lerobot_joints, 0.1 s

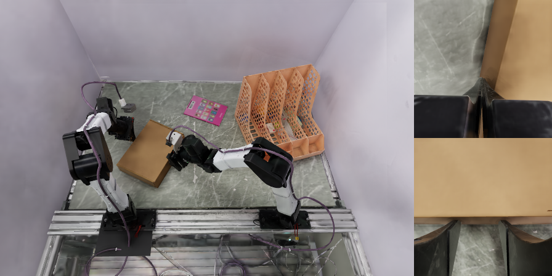R joints 58 118 64 23 -5 -3, 263 150 38, 37 78 -51, 90 -43 0, 55. L joints 15 102 66 -36 25 22, 352 334 51, 38 -35 -85, -25 -93 27, 0. Camera -186 43 943, 52 -4 -85, -1 -100 4
{"right_j1.pos": 58.4, "right_j2.pos": 117.6, "right_j3.pos": 63.5, "right_j4.pos": 23.4, "right_j5.pos": -5.1, "right_j6.pos": -2.7, "right_grip.pos": 61, "left_j1.pos": 15.3, "left_j2.pos": 102.0, "left_j3.pos": 65.6, "left_j4.pos": -35.7, "left_j5.pos": 25.3, "left_j6.pos": 22.5, "left_grip.pos": 0}

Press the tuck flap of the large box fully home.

{"right_j1.pos": 58.4, "right_j2.pos": 118.4, "right_j3.pos": 64.3, "right_j4.pos": 24.5, "right_j5.pos": -5.8, "right_j6.pos": -2.7, "right_grip.pos": 61, "left_j1.pos": 14.5, "left_j2.pos": 102.0, "left_j3.pos": 64.4, "left_j4.pos": -35.6, "left_j5.pos": 26.5, "left_j6.pos": 21.6, "left_grip.pos": 0}
